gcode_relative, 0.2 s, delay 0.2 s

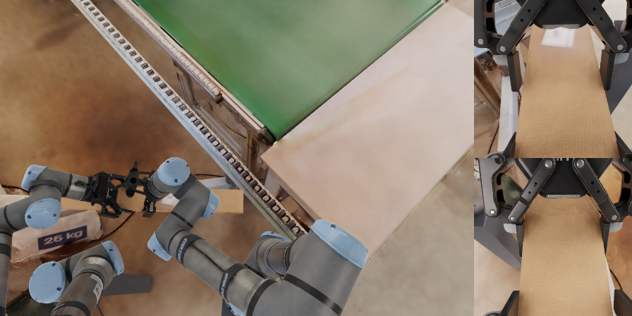R 284 59 626, -3 50 -87, 100 4 -1, 88. L 279 107 612, 2 -71 -71, -100 -4 1, 82. Camera 21 -275 1606, 41 2 -91, 6 -100 0

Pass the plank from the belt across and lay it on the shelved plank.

T1 G91 G1 X0.9 Y-17.6 Z25.9 A-0.1 B-0.1 C0.0 S87.6
T2 G91 G1 X1.2 Y0.6 Z1.1 A0.1 B-0.3 C0.0 S42.6
